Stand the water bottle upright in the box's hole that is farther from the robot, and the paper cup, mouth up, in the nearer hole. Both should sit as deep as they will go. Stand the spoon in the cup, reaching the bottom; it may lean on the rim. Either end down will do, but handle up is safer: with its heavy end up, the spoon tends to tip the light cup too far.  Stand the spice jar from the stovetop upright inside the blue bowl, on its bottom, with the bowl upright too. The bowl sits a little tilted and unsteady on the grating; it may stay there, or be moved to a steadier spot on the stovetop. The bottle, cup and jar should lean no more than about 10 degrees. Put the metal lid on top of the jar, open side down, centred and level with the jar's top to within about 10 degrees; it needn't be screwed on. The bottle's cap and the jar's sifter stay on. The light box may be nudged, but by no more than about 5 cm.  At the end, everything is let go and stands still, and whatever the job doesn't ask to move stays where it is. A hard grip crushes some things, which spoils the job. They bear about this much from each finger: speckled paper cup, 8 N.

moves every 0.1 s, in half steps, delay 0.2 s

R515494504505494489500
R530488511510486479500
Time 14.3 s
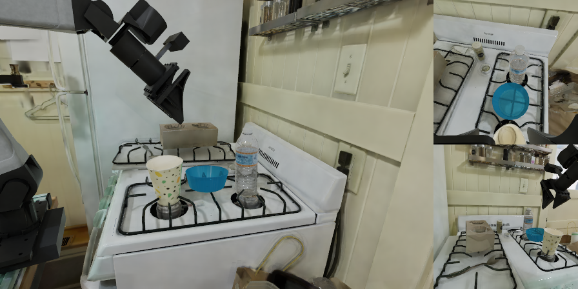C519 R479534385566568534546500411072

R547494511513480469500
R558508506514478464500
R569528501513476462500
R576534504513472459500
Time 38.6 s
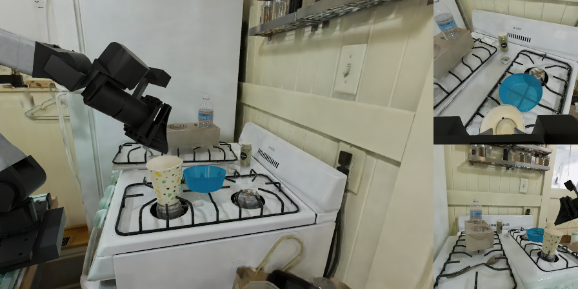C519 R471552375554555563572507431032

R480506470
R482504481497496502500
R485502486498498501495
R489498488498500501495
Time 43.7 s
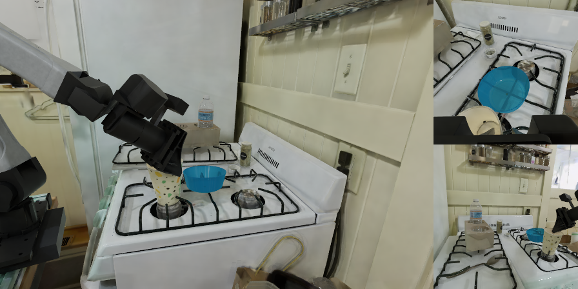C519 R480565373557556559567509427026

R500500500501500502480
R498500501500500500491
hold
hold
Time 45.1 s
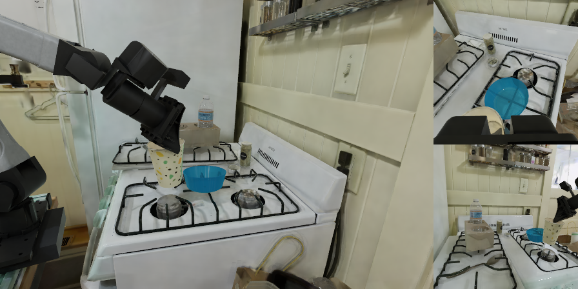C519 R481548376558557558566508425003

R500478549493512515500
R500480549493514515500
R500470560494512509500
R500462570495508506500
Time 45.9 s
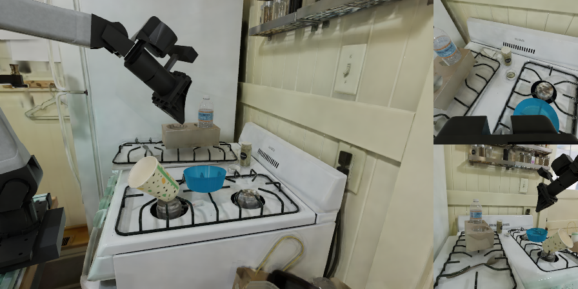C519 R480538400555562556566509425003

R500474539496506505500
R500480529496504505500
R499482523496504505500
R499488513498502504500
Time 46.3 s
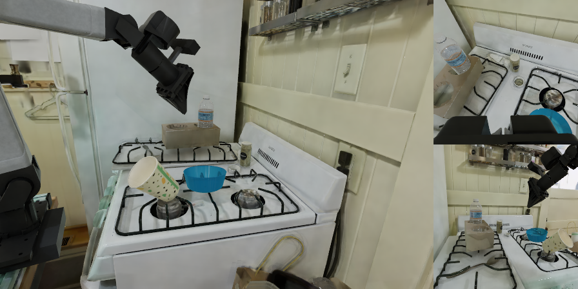C519 R480534410554563555566509425003

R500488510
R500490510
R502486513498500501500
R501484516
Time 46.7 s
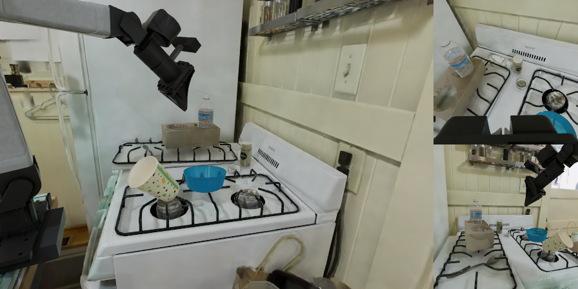C519 R480532413554564555565509425003

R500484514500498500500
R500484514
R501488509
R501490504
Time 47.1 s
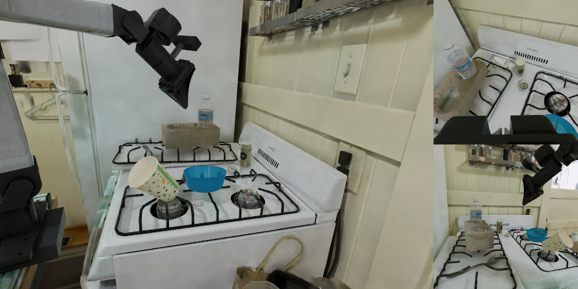C519 R480531416554563556566509426003

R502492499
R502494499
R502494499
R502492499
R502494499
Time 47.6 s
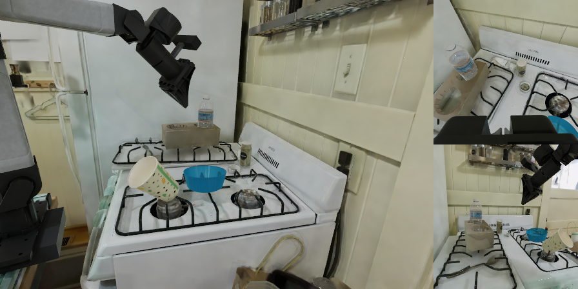C519 R480531416553563556567509426003

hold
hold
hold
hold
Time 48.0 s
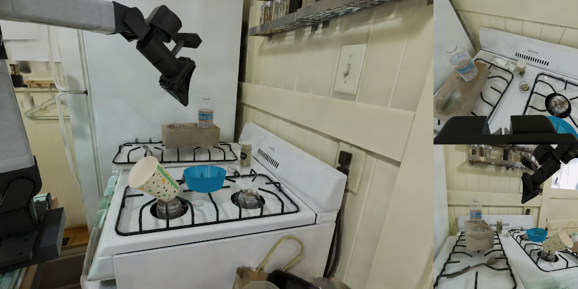C519 R480530416553564556566509426003

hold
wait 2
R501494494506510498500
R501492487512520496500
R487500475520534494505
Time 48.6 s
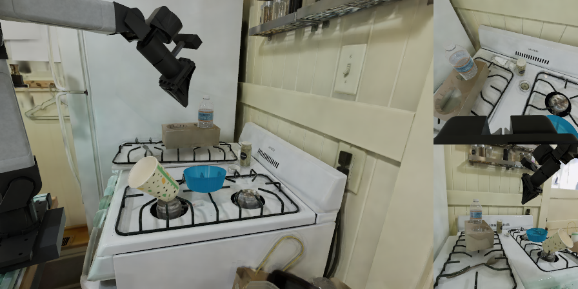C519 R480530416553564555566509426003

R472506463527542493505
R458506454530548491507
R460500452535552491506
R463504450535554491507
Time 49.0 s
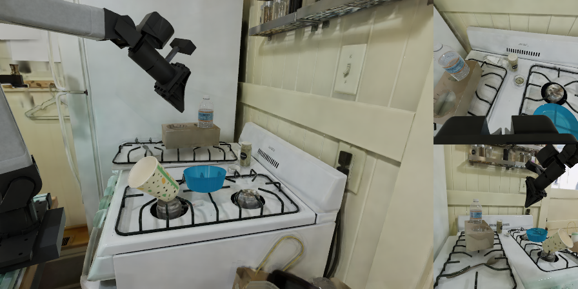C519 R476534411560563549554514417005

R465510446533556492500
R466516443531556493507
R463520440531558493505
R463524436530558494507
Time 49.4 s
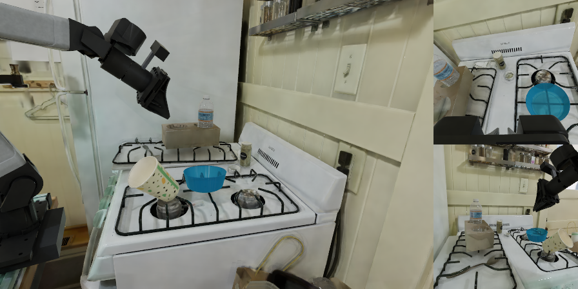C519 R467538402574555539530524408013

R461530432527558496505
R475524447519546496500
R472530442518546497505
R466538436519550499505
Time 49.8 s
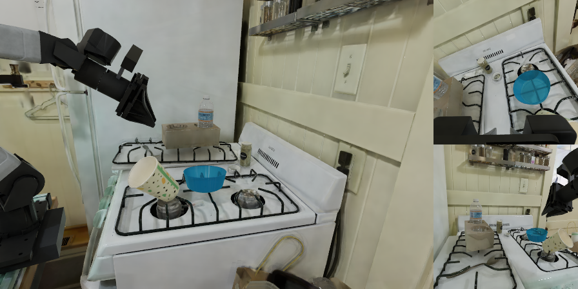C519 R461540395583549527510535407020

R457544430523552498506
R458542429525552497500
R475534442518542497500
R484538448515536497500
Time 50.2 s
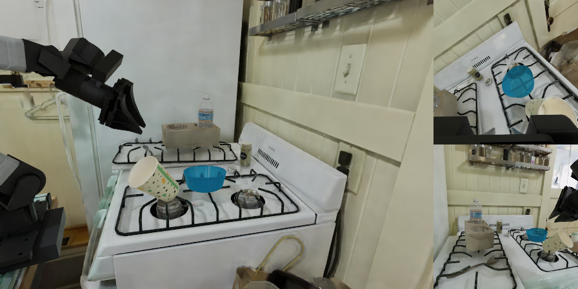C519 R455543389588546515492545411025

R489540456510530498500
R487544460510524498500
R489538466509520499500
R491532472508516497500
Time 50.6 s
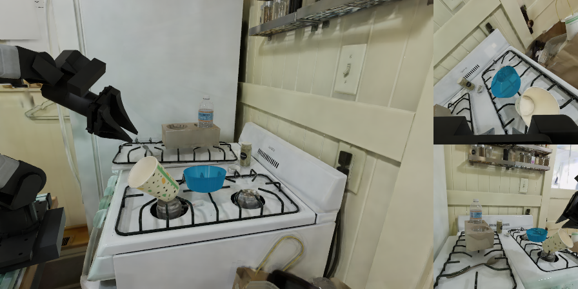C519 R452547384590544505479552417026

R492528478504512499500
R492530481502508499500
R491530484
R491532487498502501500
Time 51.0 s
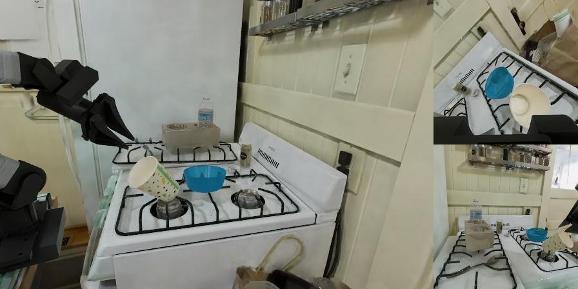C519 R451550381590543500474555421026

R492528488
R495522489
R496518491
R496516491
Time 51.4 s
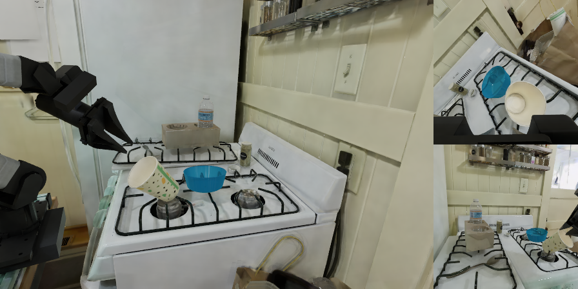C519 R450553380590544499472555422026

R496516491
R496516491
R495512493
R498506497
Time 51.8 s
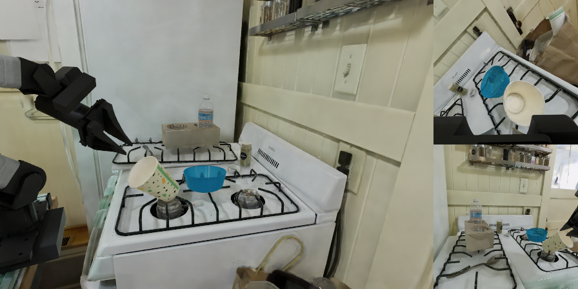C519 R449554379590544499472555421026

hold
hold
hold
hold
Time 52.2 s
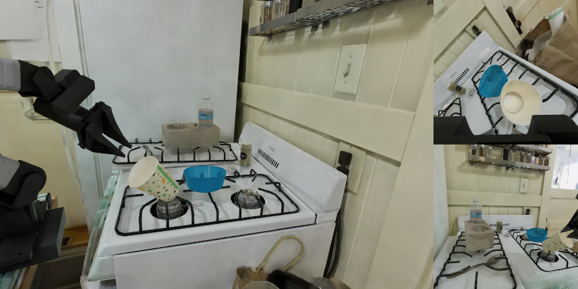C519 R449555379590544499472555421026

hold
R508500502498500497500
R517500503497500495500
R536490502496502488500
R550478502500504483500
R561480504501506480500
R563484507497504482500
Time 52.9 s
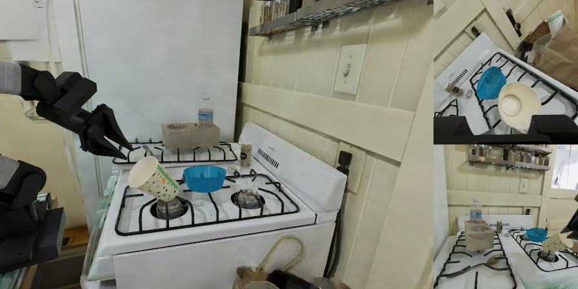C519 R452556378591541495472553420026

R548488513498500487500
R540492519500498490500
R535500522503496493500
R527502518505496497500
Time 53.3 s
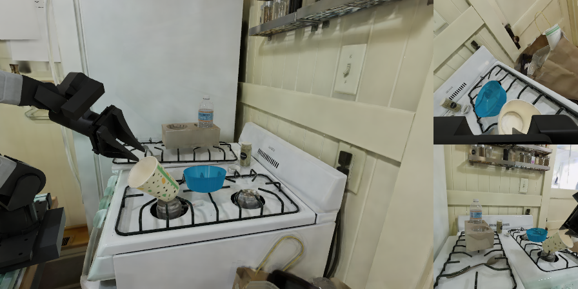C519 R459555376593535490471554421026

R525502519505496497500
R524498525508494497500
R521500524508494497500
R521504520506496498500
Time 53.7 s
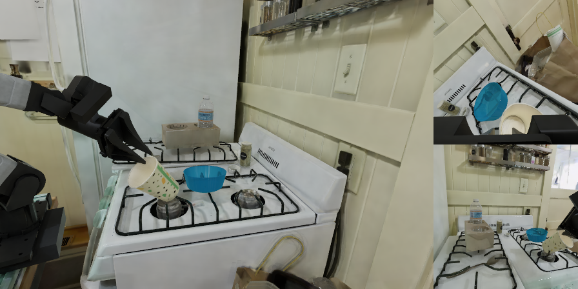C519 R463557377594533489471554421026

R520502518505496497500
R519502516
R515504514502496499500
R511508509501496502500
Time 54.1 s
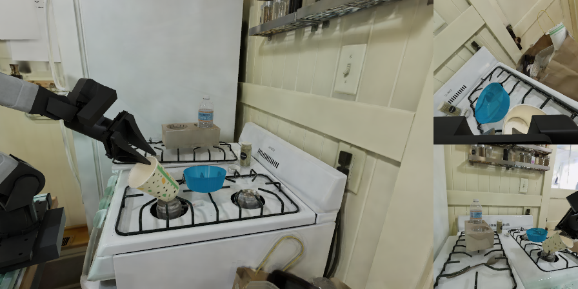C519 R465559378594533489471555421026

R508504509
R507504507
R507500510
R506500508
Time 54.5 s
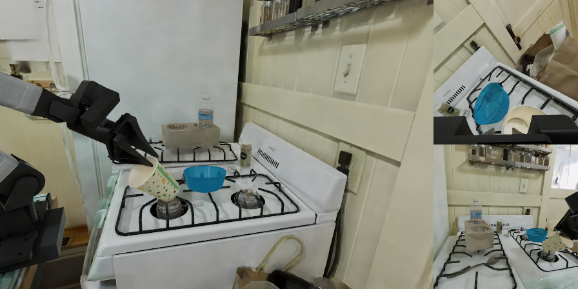C519 R466560378594533488471555421026

R504500509
R506500508
R505500507
R503500505
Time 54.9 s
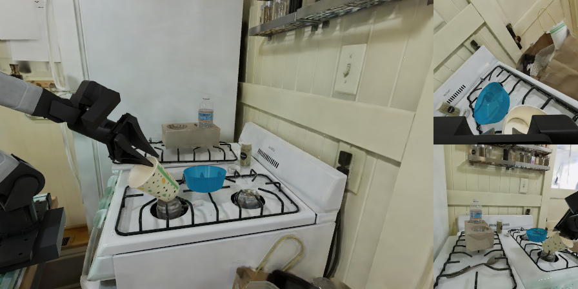C519 R467560378594533489471555421026

R501498504
hold
hold
hold
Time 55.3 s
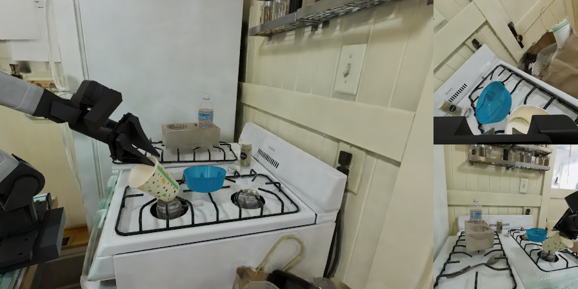C519 R467560379594534490472555421026

R500500500499502498481
R500500500499502498481
R500500500500502500490
R501498497
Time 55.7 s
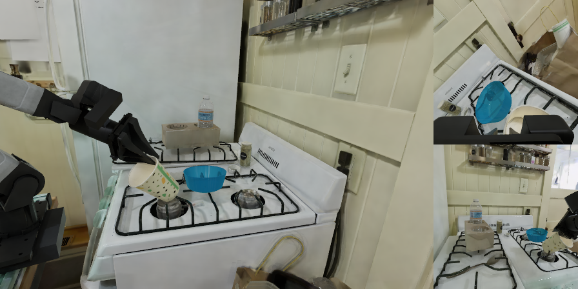C519 R467560379594534490472555421010

R501498497
R501498497
R501498497
hold
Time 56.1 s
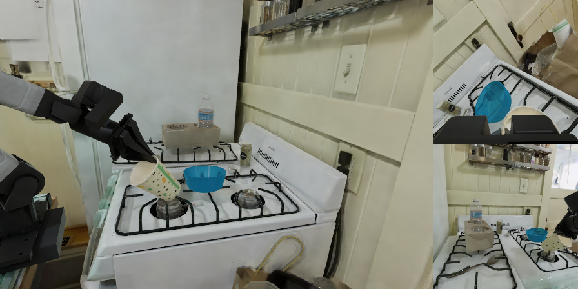C519 R467560379594534490472554421003

hold
hold
hold
hold
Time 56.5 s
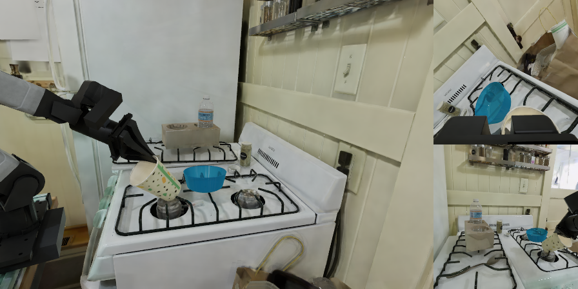C519 R467560379594533489471555421003

hold
hold
hold
hold
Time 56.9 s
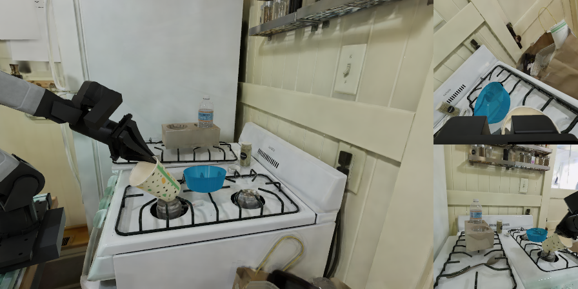C519 R467560379593534489471554421003

hold
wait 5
R498488501496494501500
R495480503494490502500
R494464502490486502500
